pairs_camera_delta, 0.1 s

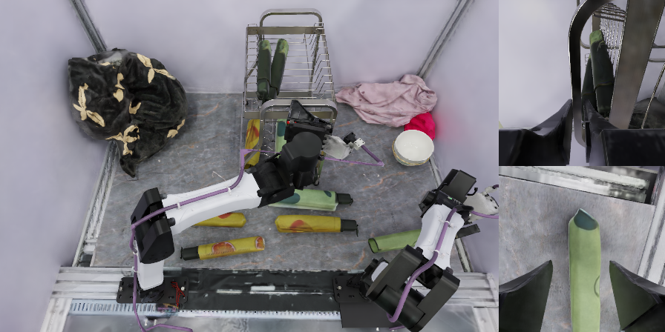R 538 170 892, 64 31 71, 16 84 -52, 63. L 114 -141 748, 23 -83 50, 1 51 86, 11. Camera 962, -2 -51 -86

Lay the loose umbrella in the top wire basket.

R: position x=+0 y=+0 z=+0 rotation rx=-0.1 ry=+0.1 rz=+0.1 grip=+1 | L: position x=-3 y=+7 z=-3 rotation rx=-0.5 ry=-0.4 rz=+0.2 grip=+25
